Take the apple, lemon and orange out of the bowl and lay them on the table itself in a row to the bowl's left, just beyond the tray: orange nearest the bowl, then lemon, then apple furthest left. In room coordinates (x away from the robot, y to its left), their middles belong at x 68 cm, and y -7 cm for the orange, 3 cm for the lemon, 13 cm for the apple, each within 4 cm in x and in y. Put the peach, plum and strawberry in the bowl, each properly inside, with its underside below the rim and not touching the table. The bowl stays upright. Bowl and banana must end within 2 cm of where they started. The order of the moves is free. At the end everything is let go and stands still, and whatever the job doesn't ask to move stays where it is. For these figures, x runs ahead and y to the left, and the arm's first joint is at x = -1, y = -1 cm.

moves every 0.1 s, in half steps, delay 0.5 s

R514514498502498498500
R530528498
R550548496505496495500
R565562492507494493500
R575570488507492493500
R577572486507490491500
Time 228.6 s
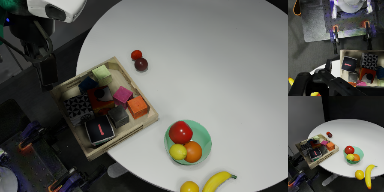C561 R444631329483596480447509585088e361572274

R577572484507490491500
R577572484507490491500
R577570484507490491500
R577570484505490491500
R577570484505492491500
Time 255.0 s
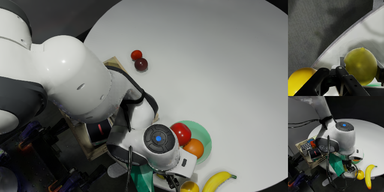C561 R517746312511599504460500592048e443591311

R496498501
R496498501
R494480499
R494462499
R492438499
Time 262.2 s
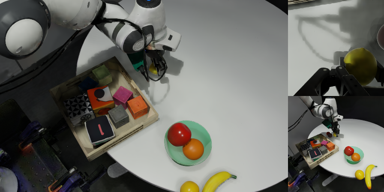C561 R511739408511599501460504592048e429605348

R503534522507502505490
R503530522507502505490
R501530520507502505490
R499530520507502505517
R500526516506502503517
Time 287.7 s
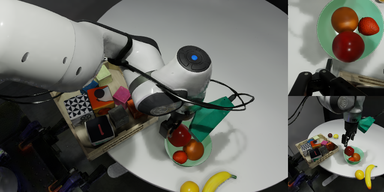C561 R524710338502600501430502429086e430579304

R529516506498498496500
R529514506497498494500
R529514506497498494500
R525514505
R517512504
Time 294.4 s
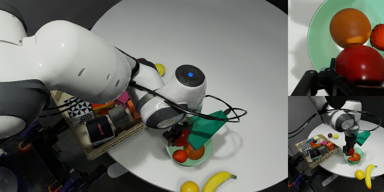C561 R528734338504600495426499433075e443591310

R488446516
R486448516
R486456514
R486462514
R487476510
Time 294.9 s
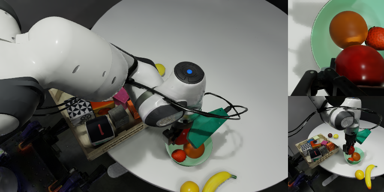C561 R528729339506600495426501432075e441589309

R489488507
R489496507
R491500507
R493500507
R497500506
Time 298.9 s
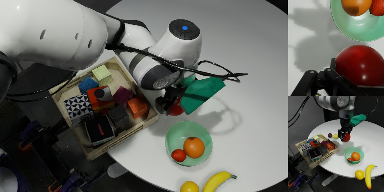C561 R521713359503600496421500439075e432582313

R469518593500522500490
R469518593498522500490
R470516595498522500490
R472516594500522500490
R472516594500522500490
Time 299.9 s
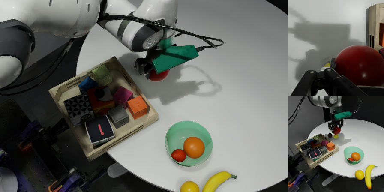C561 R508717392501600497410500457075e433588326

R472522596500522498490
R471526592500522498490
R473530592498522500490
R475538590498524500490
R477544588498524500490
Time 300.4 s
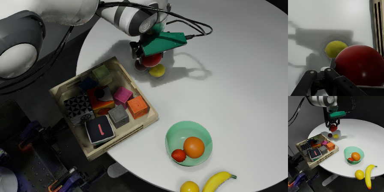C561 R502720409500600497405499467075e433594334

R482556579500520498490
R486564568500518498490
R494552547498514496490
R502550530498510496490
R506546519498508496490
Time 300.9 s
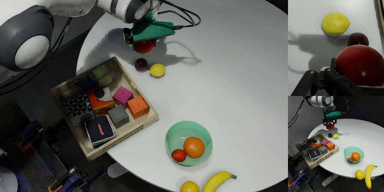C561 R496725425499600498402499478075e433602342

R508542513499506496490
R507538511499506494490
R505534509499504494490
R505530511499504494490
R505526511499504494490
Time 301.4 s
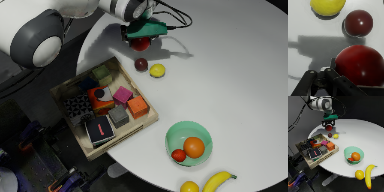C561 R493734433498600498401497484075e435611348

R507518511501504492490
R507518509501504492490
R505518507501504492490
R505520507499504492490
R505518507499504492490
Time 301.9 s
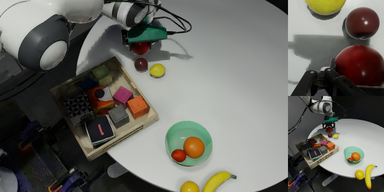C561 R493740433497600497401496484075e436615350

R505512507499504492490
R507508509501504492490
R507504509501504492490
R507504507501504492490
R507504507499504492514
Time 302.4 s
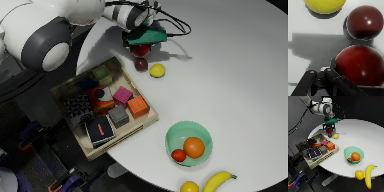C561 R493743433497600497401496484075e436617350

R504504503499502494513
R502502502499502496513
R502502500499500496506
R504500498
R503500496
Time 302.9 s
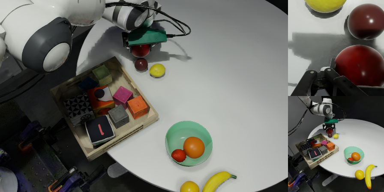C561 R494744434498600498401498486075e436618351

R501500496
hold
hold
hold
hold
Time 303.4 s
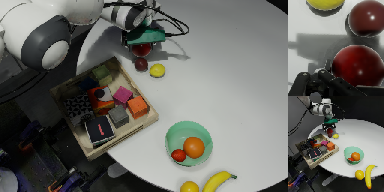C561 R494744435500600498401500486088e435618352

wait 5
R498480498
R498460496
R507442477500506500500
R512428454502514500500
R519430427502526500500
R523438408504534498500
R519452399508540497500
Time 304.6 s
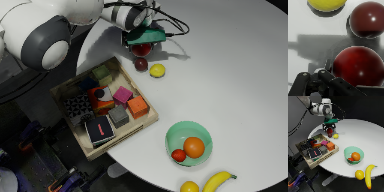C561 R494744435501600498401500486088e435616351

R515462397508542497500
R511468398510544497488
R509470400510546497488
R510470402512546498492
R510470402512546498500
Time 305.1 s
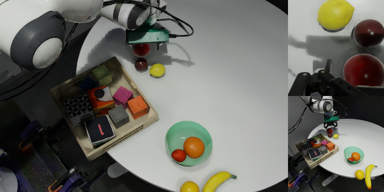C561 R501735426504600499400504501088e435608346

R514470401512546498500
R514470403510546497500
R514472405512546497500
R514472407512546497500
R515472409512546497500
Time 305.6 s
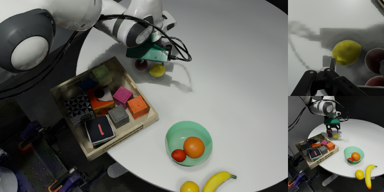C561 R506732410509600502404508525076e434599340

R517472409512546497500
R519472411512546497500
R519474411512546497500
R521474411512546497500
R521474411511546495500
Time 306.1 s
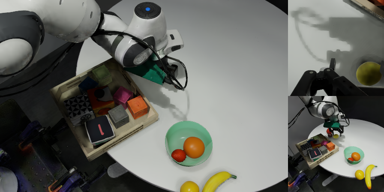C561 R513730390514599504416510554077e432592333

R521474413511546495500
R521474413511546495500
R523476414511546495500
R523476414511544495500
R525476414511544495500
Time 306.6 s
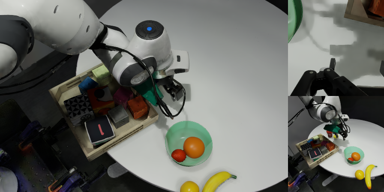C561 R519728373520598504435510576077e431588328

R525476414511544495500
R527478414511546495500
R526480418512544497500
R517484443510532497500
R516486452510528497500
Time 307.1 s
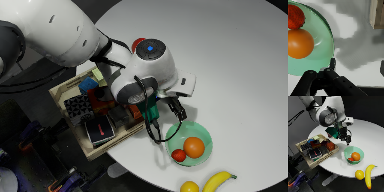C561 R525726356526596502459509591077e431586325

R515488458510526497500
R513490462508524497500
R514494464508518499500
R512496470506514499500
R513498474506510499500
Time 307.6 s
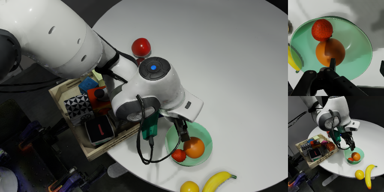C561 R531724342530595500483506598077e432585322

R512500482504508499500
R509500491504506499500
R509504495
R509510495
R511514495
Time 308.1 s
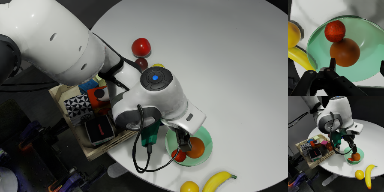C561 R533724334532595499493504600077e432585321

R513514494
R512510498
R512506502
R511502507
R511500509
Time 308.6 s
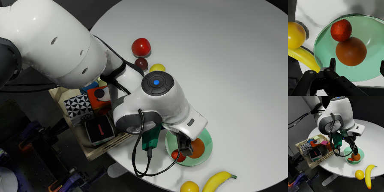C561 R534725332532595498496503600077e433586320

R511500509
R511500509
R513500506
R510500503
R506502501
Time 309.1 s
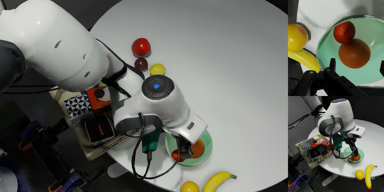C561 R534726331532595498496503600077e434586320

hold
hold
hold
hold
hold
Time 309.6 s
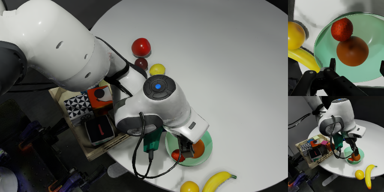C561 R536726332532595500496502600077e435587319

hold
R502518500500502502500
R506538499502504502500
R512558498502506500500
R520572497502508498500
R528570498501506496500
R530566500501506496500
R531554502
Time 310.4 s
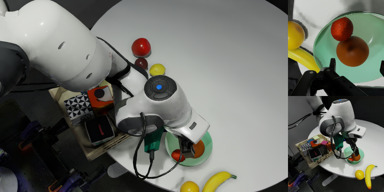C561 R535727332532595500497501600077e437589320

R528544500
R522526501
R516514502
R512504502501500496495
R510500503501500496495
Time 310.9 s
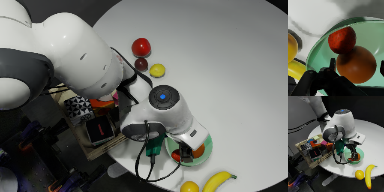C561 R537739331530595500500501600077e443595321

R508498501
R506498499
hold
hold
hold
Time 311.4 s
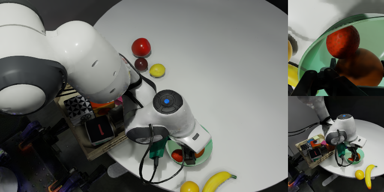C561 R540743332530595500500500600072e446599322

hold
hold
hold
hold
hold
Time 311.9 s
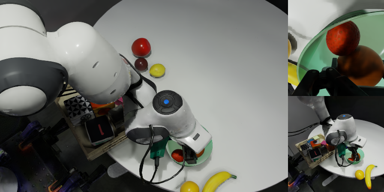C561 R541743332532595500500500600072e446599321

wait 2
R498500500500500500460
R498500500500500500460
R498500500498500500460
R496502499498500500460
R496502499498500500460
R496502499498500500460
R496502499
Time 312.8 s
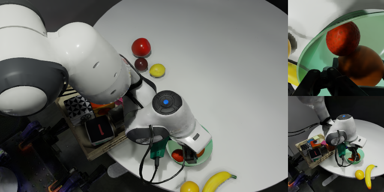C561 R541742332533595500500500600067e446599321

R496502499
R496502499
R496502499
R496482501
R495464505
R495438509
R496414513
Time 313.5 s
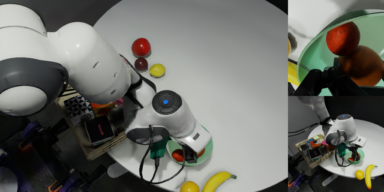C561 R541742332533595500500500600067e446599322

R494402513
R490398513
R487406510
R487416508
R487428506
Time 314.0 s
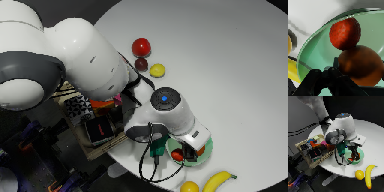C561 R541739333534594498500502600067e444597323

R489436505
R490454503
R490468503
R492478501
R494482501
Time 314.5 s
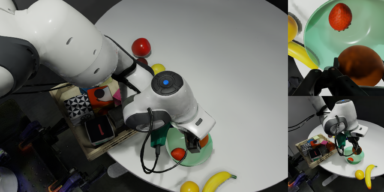C561 R541726335534594499500502600067e437590323

R496482501
R498480502
R498482502
R498486502
R498492500
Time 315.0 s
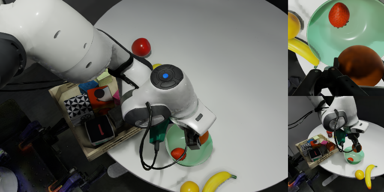C561 R540721335533594499500501600067e434587322

hold
hold
R500504500
hold
hold
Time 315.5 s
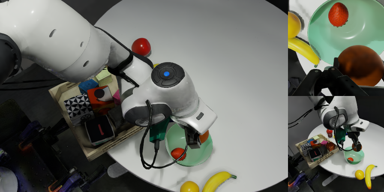C561 R540718335533595499500501600067e433586321

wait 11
R498500518500490500490
R491498537500478500490
R484496565500464500490
R480492579502454500490
R479486585502448500490
R478478583502446500490
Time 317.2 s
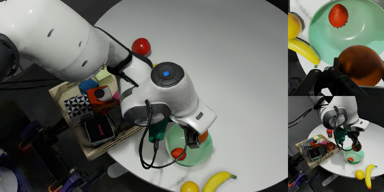C561 R539719335532595499500501600067e432585321

R478476581502444500490
R478476581502444500490
R478482581500444500490
R478486583500444500490
R478496583500442502490
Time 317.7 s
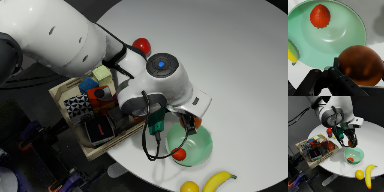C561 R534720350530595507475501597066e432585320

R480506583498442502490
R486522578498444502490
R492536578498444502490
R497554575501444504490
R503564572501444504490
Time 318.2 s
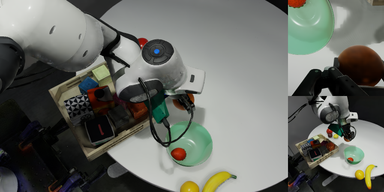C561 R529718367527595517444501583066e433585318

R510572563500444502490
R515572555502448502490
R517554538502462502490
R518548532502468502490
R518540528502472502490
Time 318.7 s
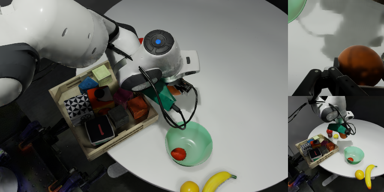C561 R524723382519595524420501559067e438589319

R515534526502474502490
R513532523504480501490
R512528519504488501490
R512524515504492501490
R512520515502494502490
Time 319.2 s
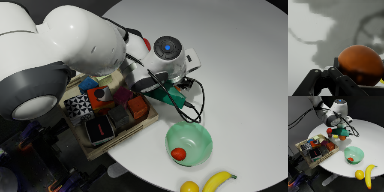C561 R525735389512596526408501539067e447598319

R512512513502494502490
R511510511
R509512511
R508514513
R507512511
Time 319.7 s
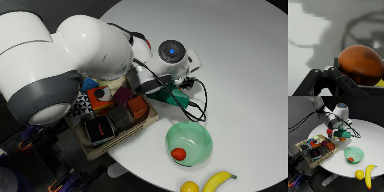C561 R525740391510596527406501533067e450603320

R507508511
R507502509
R507500509
R505498507502496500515
R505498507502496500515
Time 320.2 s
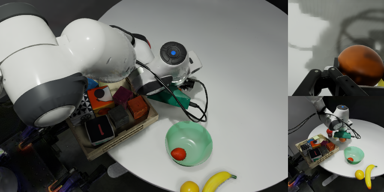C561 R526743392510596528405500532067e451606320

R503500506502498502515
R502500504502498502507
hold
hold
hold
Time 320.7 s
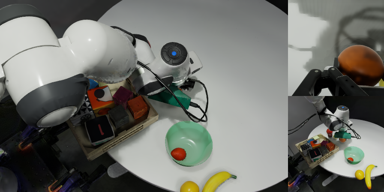C561 R526743393510596528405500532073e452607321

hold
hold
hold
hold
hold
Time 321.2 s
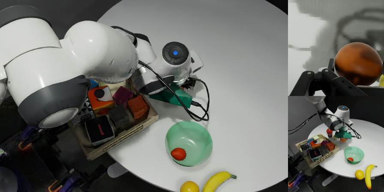C561 R527743393509595528405500530081e452607320

hold
hold
hold
R498480498
R498460498
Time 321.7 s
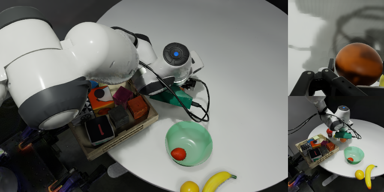C561 R527743393509595529405499531081e452607320

R492434503496492501500
R488412503494484499500
R475408511488472500500
R464414515484460500500
R452432522480452499500
R447450527477450497500
